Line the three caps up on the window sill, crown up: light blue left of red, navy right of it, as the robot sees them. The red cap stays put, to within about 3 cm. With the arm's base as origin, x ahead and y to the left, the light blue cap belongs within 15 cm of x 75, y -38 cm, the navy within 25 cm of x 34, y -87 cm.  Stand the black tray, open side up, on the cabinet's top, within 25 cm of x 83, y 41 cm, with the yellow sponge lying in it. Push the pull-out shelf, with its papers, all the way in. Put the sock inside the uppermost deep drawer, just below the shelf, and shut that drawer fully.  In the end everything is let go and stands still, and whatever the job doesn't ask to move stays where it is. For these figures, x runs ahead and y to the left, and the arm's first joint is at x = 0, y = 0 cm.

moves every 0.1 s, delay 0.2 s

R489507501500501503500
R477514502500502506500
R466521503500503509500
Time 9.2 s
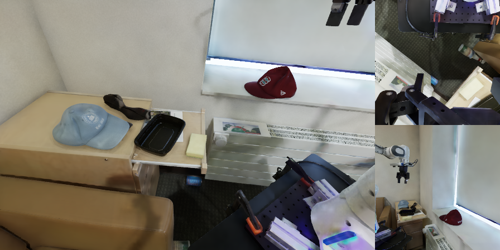C539 R583519356505599488414498449086e618454250

R459525504500504510500
R455526505500505511500
R454526505501506511500
R454526505501506511500
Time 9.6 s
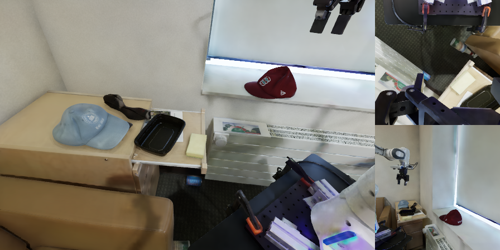C539 R574525356495599488413490451086e618453252

R455526504500506511500
R455526504500506511500
R455526504500506511500
R455526504500505511500
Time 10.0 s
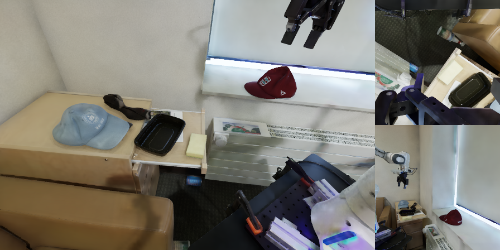C539 R561532357484598489413480455086e618452255

R455526504500505511500
R455525504500505511500
R455525505500506511500
R455525505500506511500
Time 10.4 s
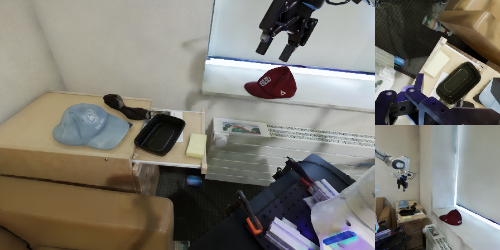C539 R549540358472596490414471458086e618450259

R456526505500506511500
R456526505499506511500
R457527505499505512500
R457527506500504512500
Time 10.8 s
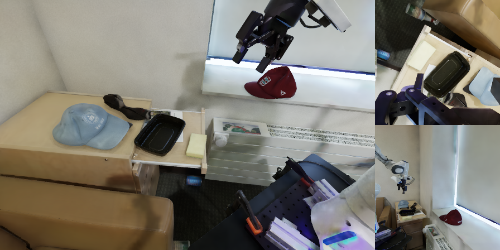C539 R536547359462592492416462463086e617447266

R458527507500504511500
R459528507500504511500
R459528507500504511500
R459529508501503510500
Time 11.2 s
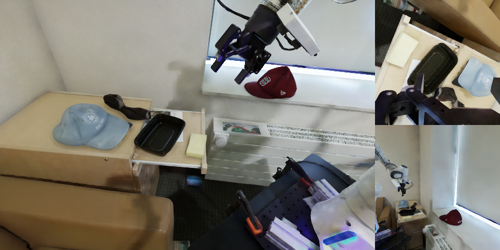C539 R523554360450586494419451467086e614444276

R460529509501503510500
R459529510501503509500
R458527513502504509500
R456527516502504509500
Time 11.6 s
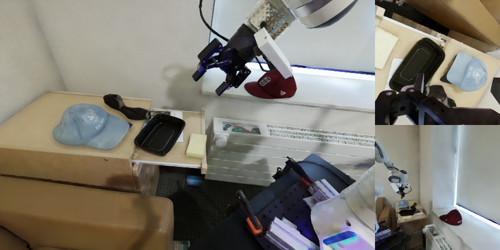C539 R511562359440579495425441471086e608442288

R456528517503504508500
R456529518503504508500
R455530518503504508500
R454529517503503509500
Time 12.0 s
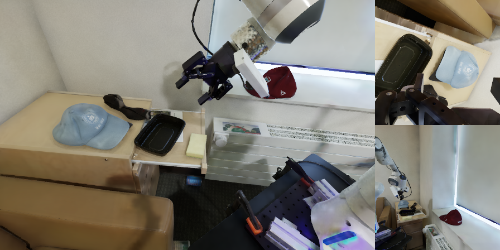C539 R500568360431572498430433474086e594442297

R454529517503503509500
R454530517503504509500
R454531516502504510500
R454532515502504510500
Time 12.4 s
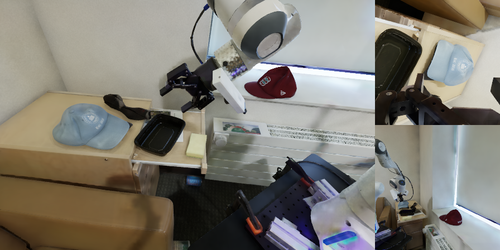C539 R486577362423564502438425477086e576445302

R455534513502504509500
R456536512503503508500
R456537511503503508500
R457538510502502505500
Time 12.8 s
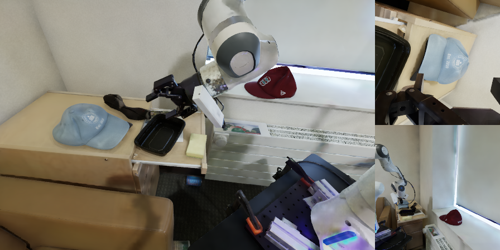C539 R476584363417556505444419479086e563450306

R459539510502501502500
R469529509
R471527508
R473524508
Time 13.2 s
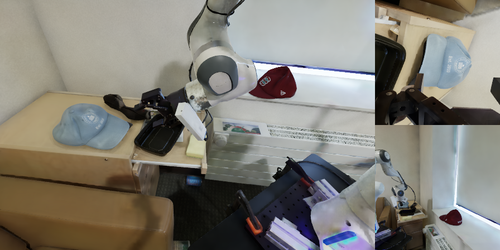C539 R466594365415552507447417480086e551457309

R475523507
R480518506
R482517505
R484514505
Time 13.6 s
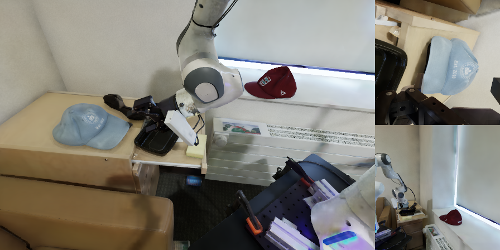C539 R461600366415553507447418480086e544463311

R485513504
R486511504
R487511503
R487510503
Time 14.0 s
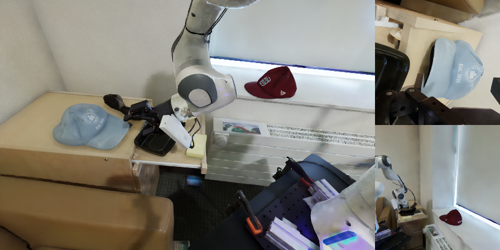C539 R458603366415553507447418480086e540467311

R487510503
R488509503
R490507503
R491504503
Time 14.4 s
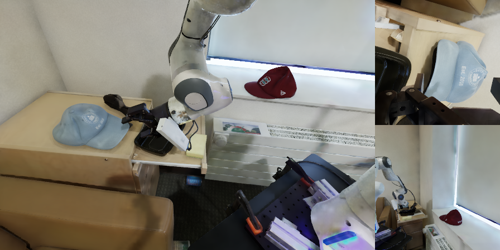C539 R456606366415553507447418480086e538469312

R493502503
R493501502
R494500502
R494501502
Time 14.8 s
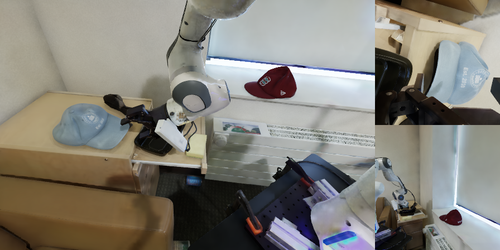C539 R456607366415553507447418480086e537470312

R495501501
R497501501
hold
hold
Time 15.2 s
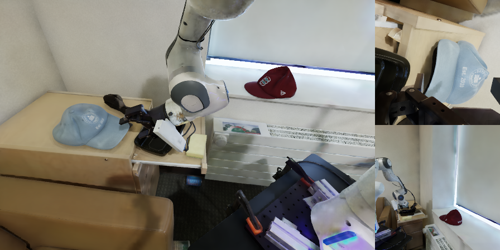C539 R454607367415552508448418479086e537470312

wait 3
R494505501
R488511501
R480518502500501499500
R475524502
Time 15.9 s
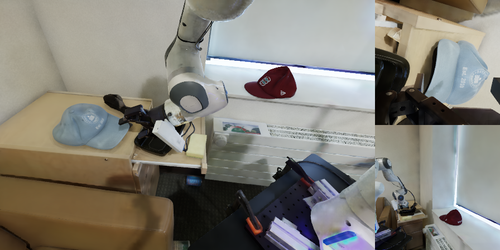C539 R453607367415552508448417479086e536472312

R475523502
R476520503500501497500
R478514504500501497500
R479508505
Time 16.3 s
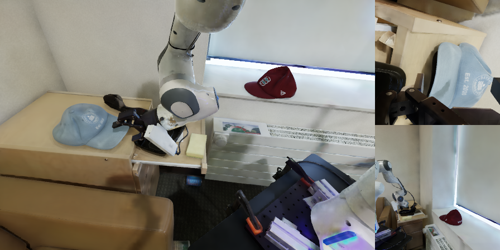C539 R446612367415551508448417478086e532477313

R480504505
R480503505498502498500
R481503504498502498500
R481503504498502498500
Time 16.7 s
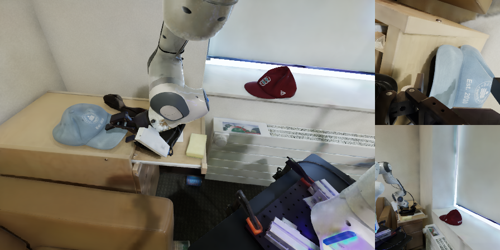C539 R440614368415552508448418477086e529480312

R486503503498502500500
R492502503498501501500
R497497502499501508500
R500492502500501514500
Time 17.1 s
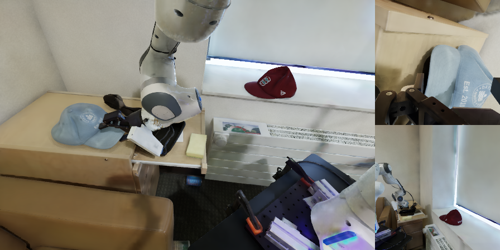C539 R436614368415552509448418477086e528482312

R502488503501501518500
R505487504501501518500
R504488504501501514500
R500489502500501510500
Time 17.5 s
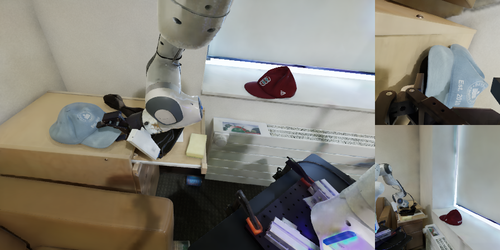C539 R434612368408538509461411477086e528484314

R498490500500500506500e507498514
R498492499500500504500e507496512
R499492500
R500492501
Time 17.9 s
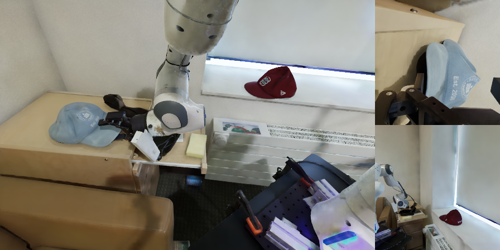C539 R434611368406532510467408477086e528485316

R500492501
R500492501
R500492501
R501492501
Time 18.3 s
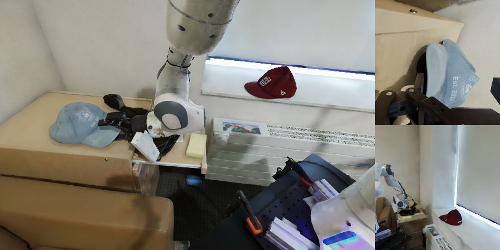C539 R433610369405531510468408477086e529485318

R501493500
R501495499
R502497498
R503500497
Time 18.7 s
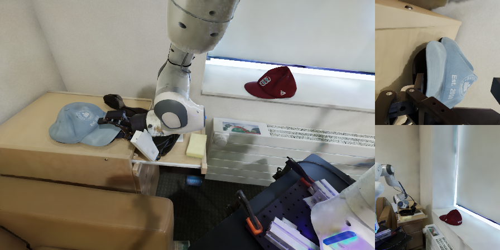C539 R433609370405529511469408477086e529485318

R503501497
R503501497
R503501497
R502500498
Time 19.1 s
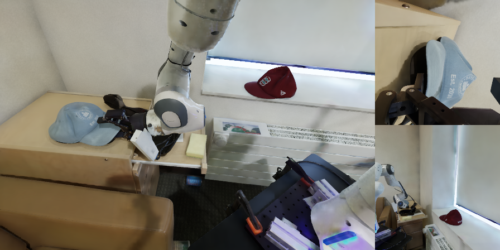C539 R433608369405529510469408477086e529484318

hold
hold
hold
hold
